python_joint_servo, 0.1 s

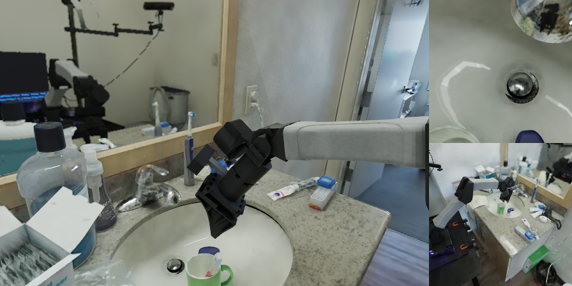R joints 5 146 132 -43 -16 -22, 581 85 20, 49 32 -81, 54 -84 -1, 33. Camera 244 434 396, 68 -65 -34, -68 -73 4
arm.servo_j([0.096, 2.555, 2.305, -0.759, -0.272, -0.390])
arm.gripper.move(0.033)

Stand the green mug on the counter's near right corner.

arm.servo_j([0.128, 2.719, 2.524, -0.866, -0.213, -0.331])
